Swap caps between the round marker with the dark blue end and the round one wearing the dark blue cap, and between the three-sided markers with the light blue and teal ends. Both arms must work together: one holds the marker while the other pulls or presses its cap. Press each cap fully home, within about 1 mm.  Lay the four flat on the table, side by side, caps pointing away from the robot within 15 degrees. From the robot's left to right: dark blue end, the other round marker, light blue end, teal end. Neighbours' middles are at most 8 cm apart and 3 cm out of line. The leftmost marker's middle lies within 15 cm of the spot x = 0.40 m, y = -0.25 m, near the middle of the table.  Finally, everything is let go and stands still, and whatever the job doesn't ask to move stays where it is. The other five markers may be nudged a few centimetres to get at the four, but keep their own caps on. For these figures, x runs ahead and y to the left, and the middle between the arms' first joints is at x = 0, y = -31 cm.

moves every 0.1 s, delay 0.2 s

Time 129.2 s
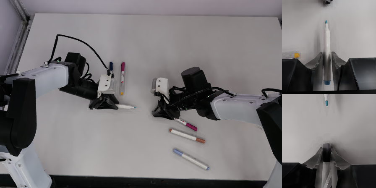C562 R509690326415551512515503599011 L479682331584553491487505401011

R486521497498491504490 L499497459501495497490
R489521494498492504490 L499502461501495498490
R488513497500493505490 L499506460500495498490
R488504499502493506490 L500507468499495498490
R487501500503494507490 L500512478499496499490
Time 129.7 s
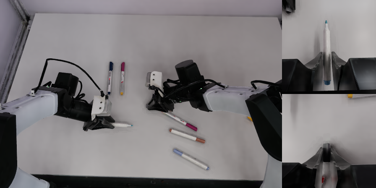C562 R505692331414550509512502599011 L476681313585552496492505400011

R489503499502494506490 L501516488500497499490
R489503499502494506490 L501520493
R490503498501495505490 L501520495
R490502497501495505522 L502516500
R491503497501495505522 L502515500
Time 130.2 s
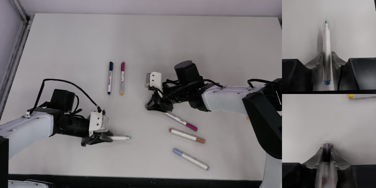C562 R505693332413549508510501599011 L475684304586552499496505400011

R491502497501495505520 L501513498
R491502498501495505500 L501511496
R492492498501496504500 L501510495497499500527
R494482497500497503500 L501510494496499500527
R496472497 L501509494496499500525
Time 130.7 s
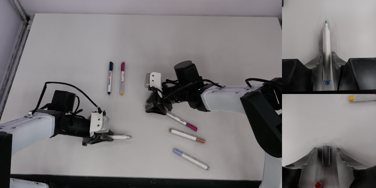C562 R503693332412546507508501600031 L475686306586551501496507400012

R497463497 L501509495496500500500
R508464498501501499500 L501501495497500500500
R520467498502504497500 L501492497
R534475499502507493500 L501486498
R546486499500510490500 L500482500
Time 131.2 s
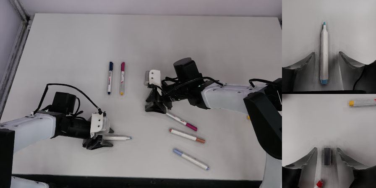C562 R503689331412546505507502600031 L475688305586552500497505400037

R549496499499511488500 L500482501
R552500497498512487500 L495481506501498500500
R552500496498511486500 L489481511502495500500
R552499495498511486500 L486480513502494499500
R554497496498512486500 L477482518503490499500
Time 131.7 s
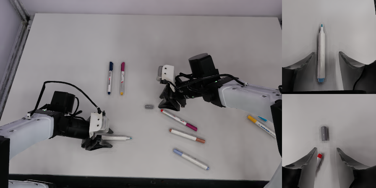C562 R516684332417554513516501599031 L475685304586552499498502400037

R555498495498512485500 L471484521503488499500
R554500493497512485500 L468486522504487499500
R555501493496512485500 L467486523504487499500
R556502492496512485500 L466486523505487499500
R555502491495511486500 L467487523504487499500
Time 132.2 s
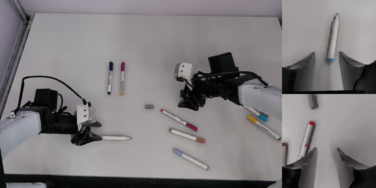C562 R535683333428566524531500595031 L463682310584552515517501401037

R555501490495511486500 L466488523504487499495
R555500489494511485500 L466489523504487499495
R553499489494511486500 L467490523503487499500
R554497490494511486500 L470490521503489499500
R554495492495511486500 L474490520503490499500
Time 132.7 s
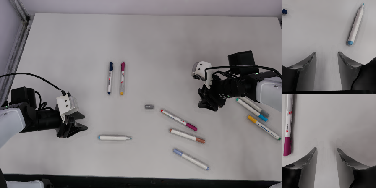C562 R551684332440575528542500591031 L451681317579552531535503406033

R552493494496511486500 L477490519503491499500
R552491496496510486500 L485491514503494499500
R553490496495510487500 L491491511503497499500
R552490496495510487500 L495492509503499499500
R550492494494510488500 L496492508503499499500
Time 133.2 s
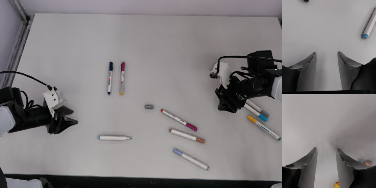C562 R569685331454584529554501584031 L442680322575552540546503411033

R544496491493509489500 L496492508503499499500
R538498490492508490500 L497491508503499499500
R533500490492506491500 L497492507
R525501490493505493500 L499494505
R521502490493504494500 L501496502
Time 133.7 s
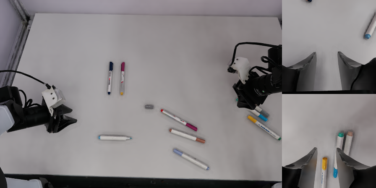C562 R584682332467589531564497577031 L441679323575552542547504412033

R519501490494504494500 L502498500
R518500492494503494500 L501498500
R518499492495503495500
R517499492495503495500
R517499492495504495500
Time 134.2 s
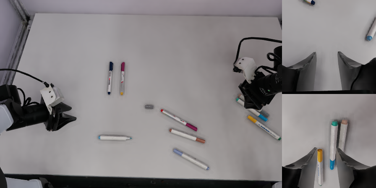C562 R589682331472592528566498575031 L441678324575550543547504412033

R516499492495503495500
R513500492495503496500
R510500492496502497500
R508500492496502497500
R507499492496501497500
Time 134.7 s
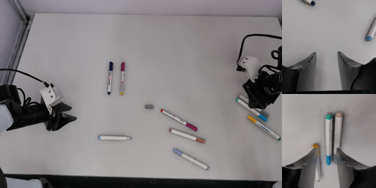C562 R593682331475593527568497573031 L441678324575550543547504412033

R507499492496501497500
R506499492497501498500
R505500493497501498500
R504500495
R502499497
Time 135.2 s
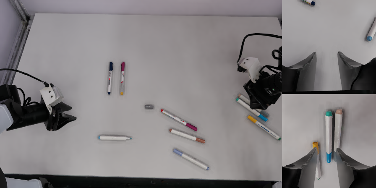C562 R594682330476594526568498573031 L441678324575550543547504412033

hold
hold
hold
hold
R500506501501500500492
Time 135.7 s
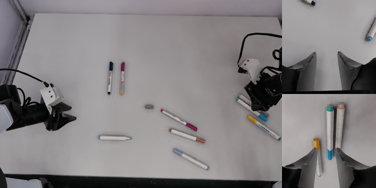C562 R595682329477594524569499573031 L441678324575550543547504412033

R501511501501500500492
R501515501501500500494
R501515500
R500517497499500501491
R500517497499500501491
R500518497499500501493
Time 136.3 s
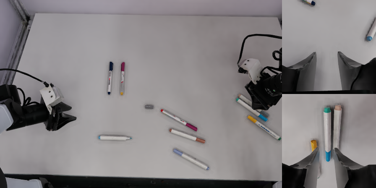C562 R595683330477594525569497572023 L441678324575550543547504412033

R499519497
R499519497
R498516497
R498512497
R498510497
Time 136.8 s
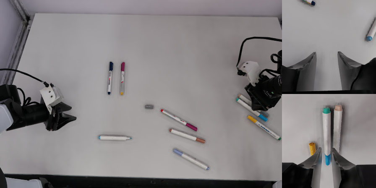C562 R596687329477594524569498572015 L441678324575550543547504412033

R498509497
R498509497
R498509496
R498508496
R498505498
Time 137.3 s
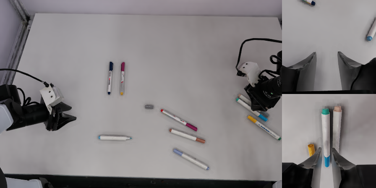C562 R596688330478594525569497572015 L441678324575550543547505412033

R498502500
hold
hold
hold
hold
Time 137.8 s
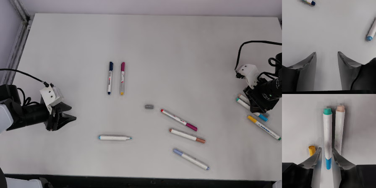C562 R596690329477594524569498572015 L441678324575550543547505412033

hold
R499501499
R499502500
R500505500
R500507500
R500509501
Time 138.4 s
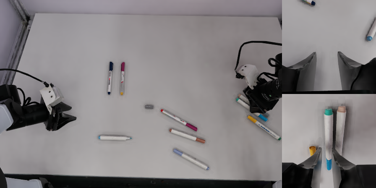C562 R596690329477594524569498572015 L441678324575550543547505412033

R500510501
R501511502
R500513501
R500510500
R501505502
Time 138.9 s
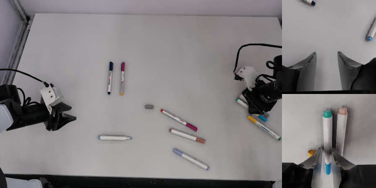C562 R595693328477594524569499572015 L441678324575550543547505412033

R501504502
R501504502
R501504502
R501504502
R500505502
R500505502501500499485
R501504502501500499485
R500505500500500500489
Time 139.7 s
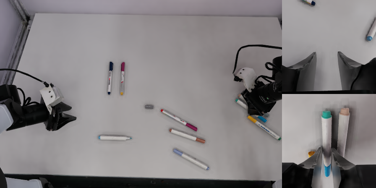C562 R595694328477594524569499572013 L441678324575550543547505412033

R500504500500500500489
R500504500500500500489
R500504500
R500504500
R500480500
R499455500
R499456500
R500460503
R500472501
R499483497
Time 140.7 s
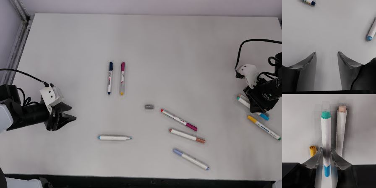C562 R596689329476594523569500572011 L441678324575550543547505412033

R500485499
R500485502
R500485504503500499490
R501487505504500499490
R500492503
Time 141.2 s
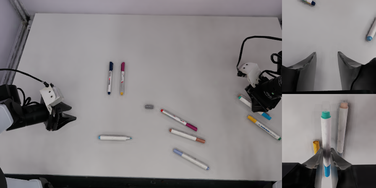C562 R595686328476595522569501572011 L441678324575550543547505412033

R500498501
R500502500
R500503499
R500503500
R500503500
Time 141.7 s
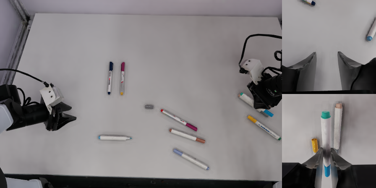C562 R596682329477594525569498572011 L441678324575550543547505412033

R500503500
R500503500
R500503500
R501503500
R501503499
R487503498499498500490
R472503496499495500490
R459503494499493500490
R453503491499492500490
R455500490500493499490
R458497492502495499490
R458495494503495499490
R458495494503495499490
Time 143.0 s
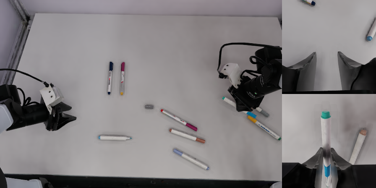C562 R579684327473594519559501581011 L441678324575550543547505412033

R472496496502498499490
R472497496502498498490
R470497496502498498490
R462497496502496498490
R470497498502497499490
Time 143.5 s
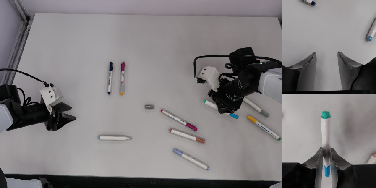C562 R565684325471594517551500586011 L441678324575550543547505412033

R470497500502497499490
R468498503503497499490
R460498503503495499490
R467500502502496499490
R467500502502497499490
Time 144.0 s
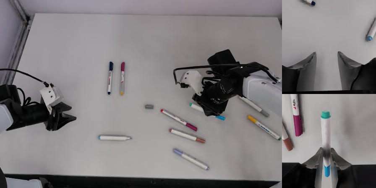C562 R551683322470594515544500590011 L441678324575550543547505412033

R467500502502497499490
R459500502502496499490
R467500502502496500490
R467500501502496500490
R467500501502497499490
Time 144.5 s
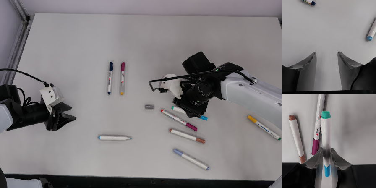C562 R537683321469594512534500594011 L441678324575550543547505412033

R458499502502495499490
R466500500501496499490
R468501498500496499490
R470502497500497498490
R462501498500495498490
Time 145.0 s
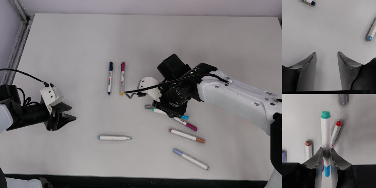C562 R522683320467594510525498597011 L441678324575550543547505412033

R469501497500496498490
R468502494500495498490
R470502494500496497490
R462501496500495497490
R471502497500496498490
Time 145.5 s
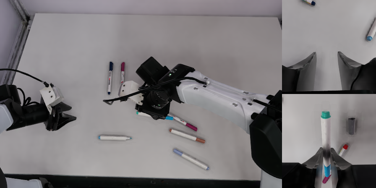C562 R509684319466594508517498598011 L441678324575550543547505412033

R471503494500495497490
R472504493499495497490
R465503496500495497490
R464509496500495498490
R469515492499495497490
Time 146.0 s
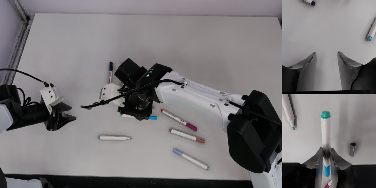C562 R495684318465594505509498600011 L441678324575550543547505412033

R484520494499497496490
R495521497499499497490
R502515500
R502509501
R501507501
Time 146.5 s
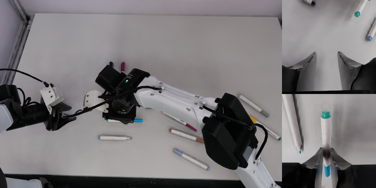C562 R485688316466594502503499600011 L441678324575550543547505412033

R501507501
R501512501
R502517501
R502519501
R501519501
R500514502
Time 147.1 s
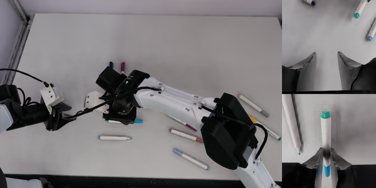C562 R485690316466594502503499600011 L441678324575550543547505412033

R500510502
R500507502501501499521
R500506501501501499521
R501506501501501498519
R502505501
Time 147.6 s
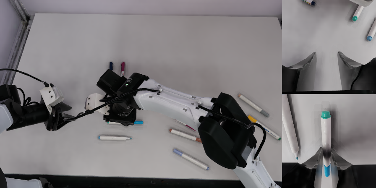C562 R485693316466594502503499600020 L441678324575550543547505412033

R502503501
hold
hold
hold
hold
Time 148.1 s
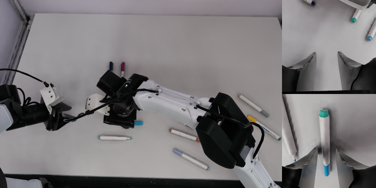C562 R485694317467594503504498600031 L441678324575550543547505412033

R500493499
R500487499
R501482500500500501500
R501477500500500502500
R502476501500500509500
R504473500501499515500
R507474500501499523500 L509502499500504500500
R508474502501499528500 L518503498500507500500
R502475506502499534500 L532505497500512500500
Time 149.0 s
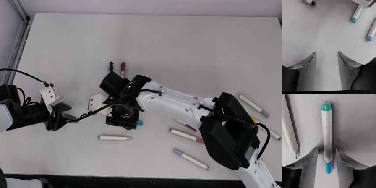C562 R488694315466594502504499600031 L441678324575550543547505412033

R497475508503498537500 L543507496500516500500
R494476508504497537500 L548509495499517500500
R494476507505497535500 L548512494498517499500
R492477507505497529500 L536513494497512499500
R495478507505497527500 L536515494496512500500
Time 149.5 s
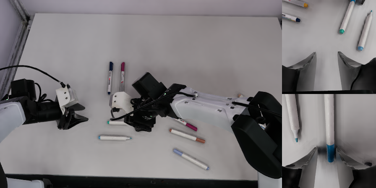C562 R495694314439579502507503600031 L454678323582550530531507405033

R498479507504498527500 L536514495497512500500
R499479506504498525500 L535513495497511500500
R500480506504499521500 L531512497497510500500
R499480505503499517500 L526509500498508500500
R499481504503499515500 L524508502499508500500
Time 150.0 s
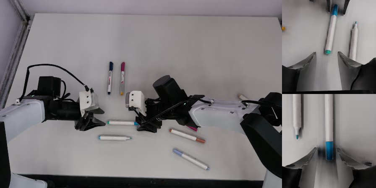C562 R496693315420559503506502600031 L469681320586550514513505401033

R500481504503499513500 L522506502500507500500
R499482504503499511500 L516506503500505500500
R498482503503499509500 L513505502500504501500
R496482502503498507500 L512506503499503501500
R496482502503498507500 L512506502499503501500
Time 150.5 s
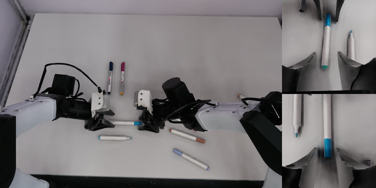C562 R497693315414550505507503600031 L476682319587550505503505400033

R496482502503497506500 L513506502499503500500
R496482502503497506500 L512506501499503500500
R496483501503498505500 L512506502499503500500
R497485502503498505500 L509505502
R497488501503499504500 L506505502
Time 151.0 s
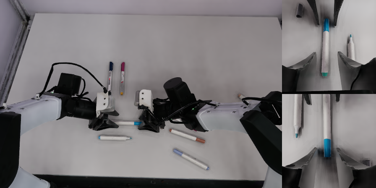C562 R497692316412548504507503600031 L480682319587550502499505400033

R499494501 L504505502
L504505502
R501503499 L504505502
R501503499 L504505502
R501503500 L503504501
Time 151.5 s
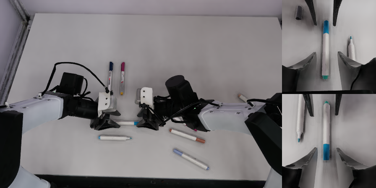C562 R496688316410544505505500600031 L481683319587550501498505400033

R501502500 L502502501
R500502500
R500502500
R501502500
R501502500
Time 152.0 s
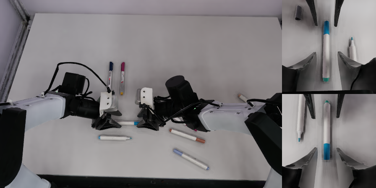C562 R496688316410544504505500600031 L482684319587550500498504400033

hold
R500507500 L499506500499502500500
R499511500 L499510500
R498513500 L498512500500503500500
R498513500 L498508498
R499516500 L498505499
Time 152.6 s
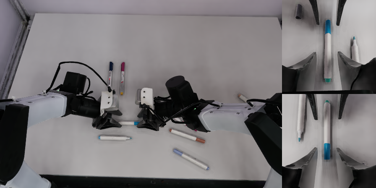C562 R496688316410544505505500600031 L482686320586550499497503400033

R500518500 L498505500
R500520499 L498507500
R500519499 L499507500
R500518499 L499506500
R499516499 L499505499
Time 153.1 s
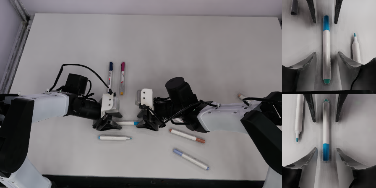C562 R496691316410543505505500600031 L482689320586551497496502400033

R499514500499499498493 L498504498501501499491
R500513499499499498493 L498503497501501499491
R500512499499499498494 L498503496500501499493
R499511499 L498503496
R499511499 L498503496
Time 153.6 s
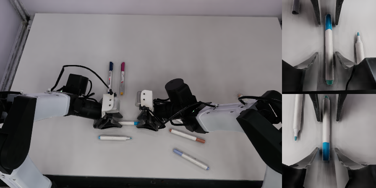C562 R496692316410543505505500600024 L482690321586551498495504400025

R499509500 L498502495
R499506500500500499494 L499502495499500500494
R500506500499500498494 L499502495498500500494
R501506499499500498495 L499502495498500500495
R502506499 L499502495
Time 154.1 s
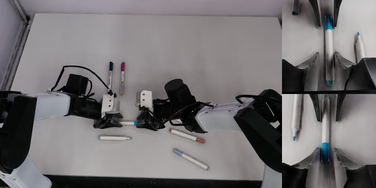C562 R495693317410543504505499600021 L482690321586550498494506400021

R503506498 L499502496
R503505498498501498500 L499502496
R503506498498501498482 L499502497499499500482
R503505498498501498482 L499502497499499500481
R503505497498501498489 L499502498499499501488
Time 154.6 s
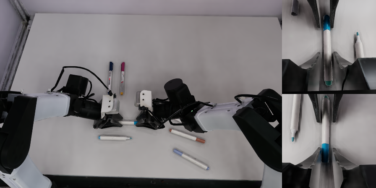C562 R495693317410543505504499600014 L482690320587549498494506400015

R503505497498501498490 L499502498498500502489
R503505497498501498490 L499502499498499502489
R503505497 L498502499
R503505497 L498502499
R503505497 L498502499
R503505497 L498502499
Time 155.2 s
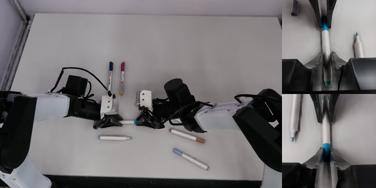C562 R495693317410543505504499600011 L482690320588548498494506400012

R503504497 L498502499
R503504497 L498502499
R503504497 L498502499
R503504498 L498502499
R503504498 L499502499
R502504498 L499501499
R502503498
R502503498
R502503498
R502503498
R502503498
R502503499
R502503499
R502503499
R505503499 L497501499
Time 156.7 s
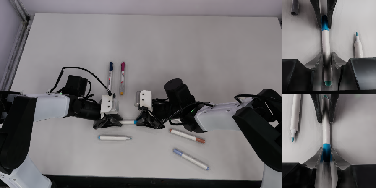C562 R495693317410543504504499600011 L482690320587549498495505400012

R507504499499503499490 L495502500500498500490
R510504499499504499490 L493502499
R511504498499504499490 L491502499500497500490
R513505498498505498490 L489503499500496500490
R515505499497506497490 L487503500501495500490
R517505501497507497490 L486503502501494500490
R519505503497507496490 L485503504501493501490
